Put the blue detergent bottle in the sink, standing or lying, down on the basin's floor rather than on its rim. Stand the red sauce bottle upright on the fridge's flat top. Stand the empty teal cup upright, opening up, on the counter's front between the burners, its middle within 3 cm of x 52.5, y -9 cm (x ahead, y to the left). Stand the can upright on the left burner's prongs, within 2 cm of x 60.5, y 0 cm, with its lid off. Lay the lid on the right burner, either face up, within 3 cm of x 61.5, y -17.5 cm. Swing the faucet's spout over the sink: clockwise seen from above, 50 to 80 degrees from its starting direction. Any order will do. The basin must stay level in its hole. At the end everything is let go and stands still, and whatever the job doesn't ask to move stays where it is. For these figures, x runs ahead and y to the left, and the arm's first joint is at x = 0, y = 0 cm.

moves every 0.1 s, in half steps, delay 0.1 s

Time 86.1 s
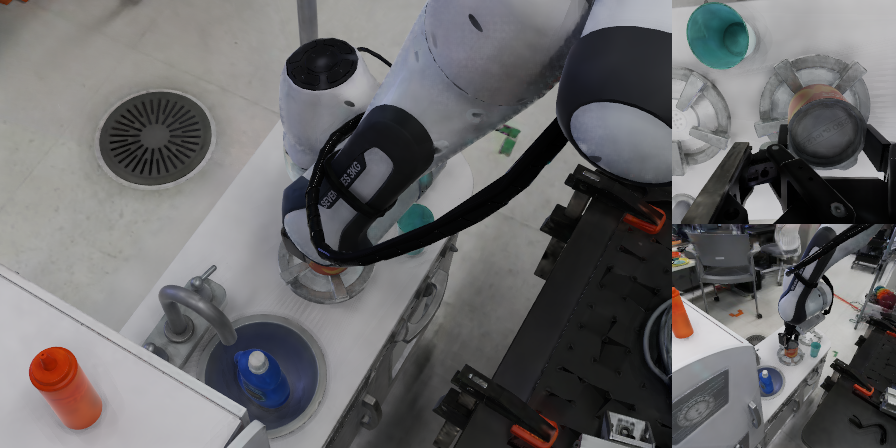C562 R502757387501600500443500418065e558602343

R502494499
R503490497
R503486497
R505482497
R505480495
R505476495
R505474495
R505466495
R507460496
R507454496
R508450494
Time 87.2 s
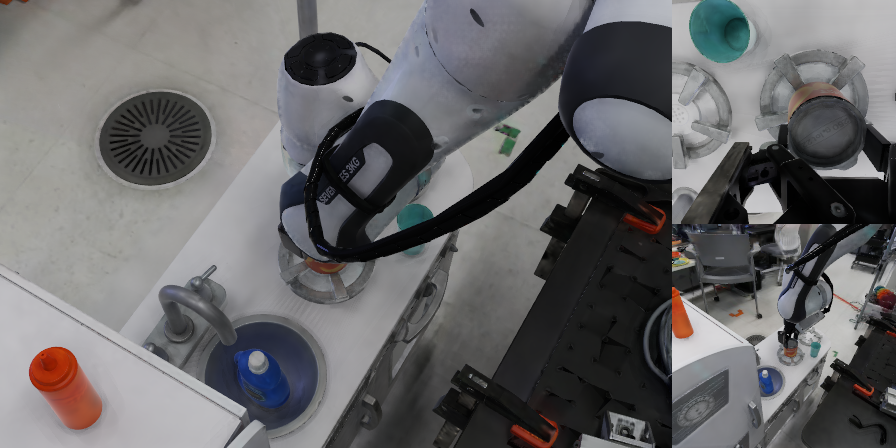C562 R501754388500600500443500418065e558600343

R510458492
R513466491
R515476489
R515482489
R515484489
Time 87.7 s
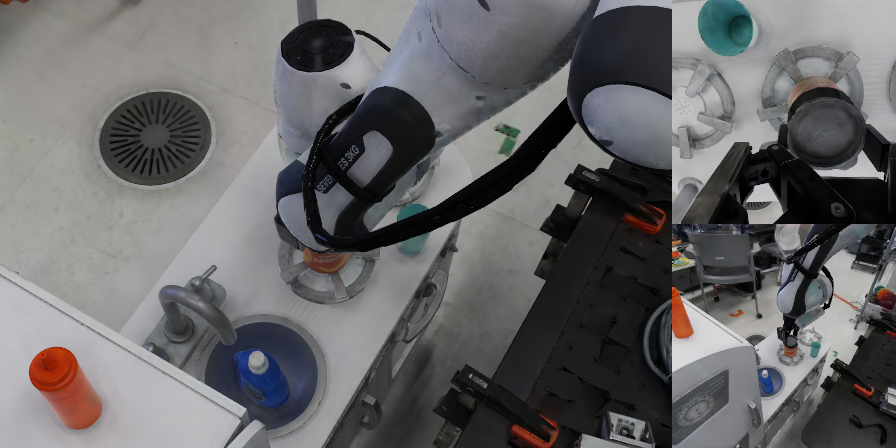C562 R501751389500600500443500418065e559597342

R513484491
R510484492
R508486494
R505492497
hold
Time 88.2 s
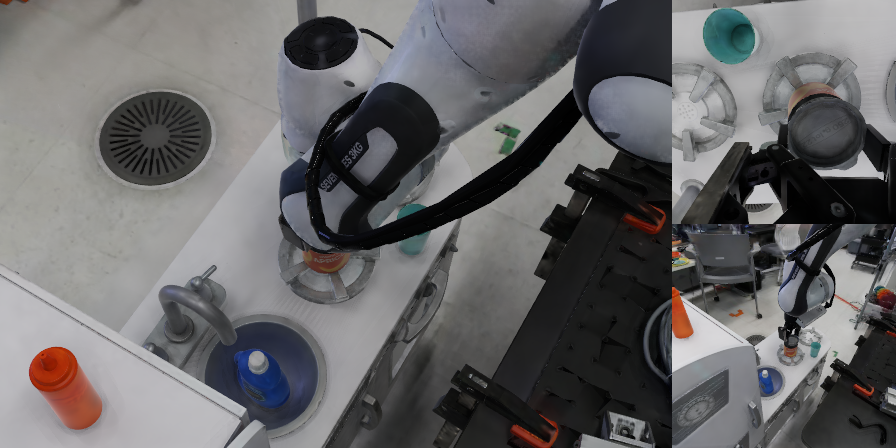C562 R502748387501600500443500418065e559595342

hold
R498504501
R498504501
R498504501
R498504501
R498504501
R498504501
R498504501
R498504501
R507504520
R519504540
R533504564
R541506581
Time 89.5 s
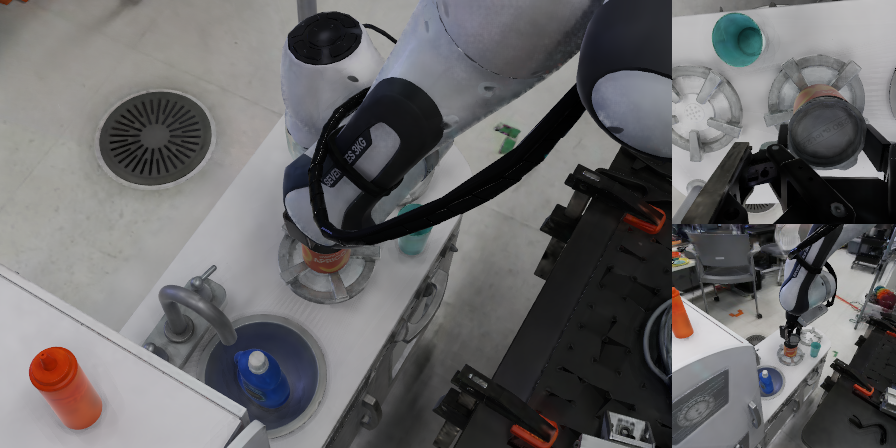C562 R505748390501600501443501418065e560594343

R543506588
R545512590
R543520590
R541526587
R525524564
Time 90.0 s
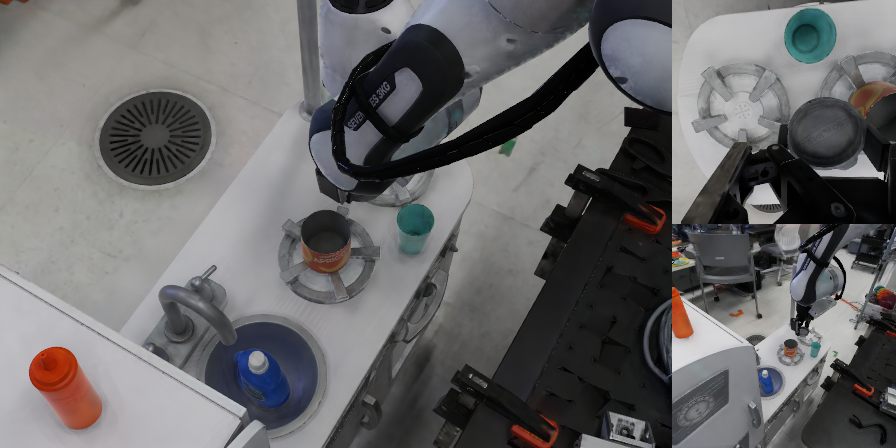C562 R515748406502600500443501418065e565596350

R523532564
R522538566
R526546573
R520538559
R517546554
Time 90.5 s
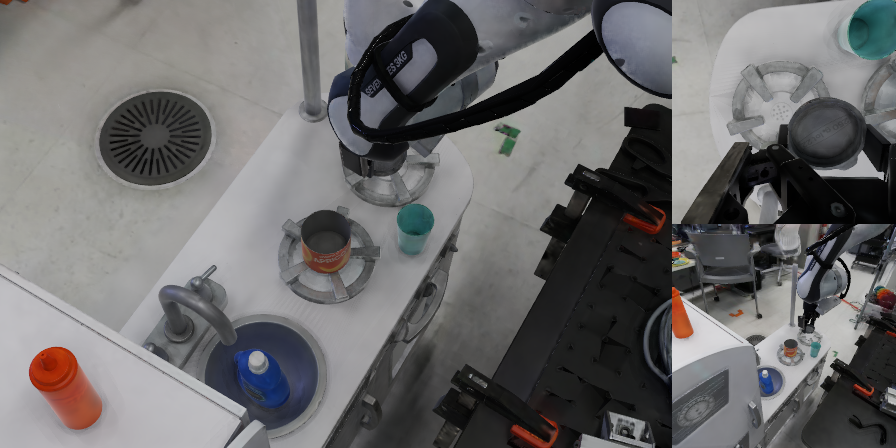C562 R521753417502600500443501418065e568602356

R511550546
R506552539
R502554532
R498550524
R495546519
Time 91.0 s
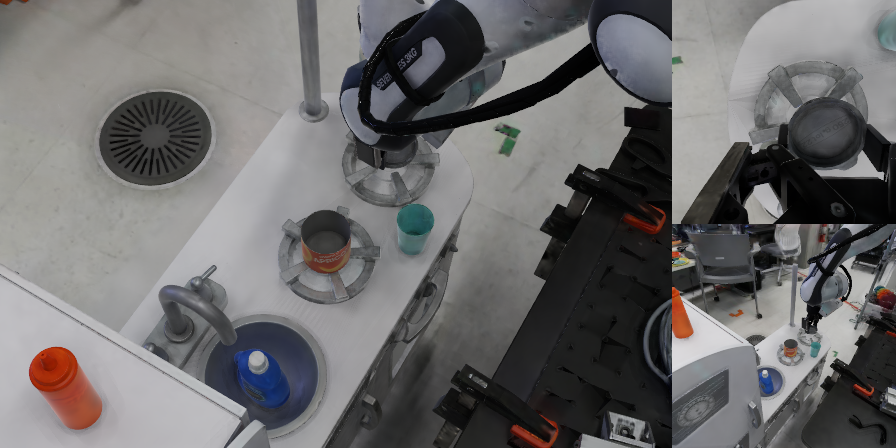C562 R525760423502600500443502418065e570609359

R492538514
R493530513
R493526513
R493526511
R493522511
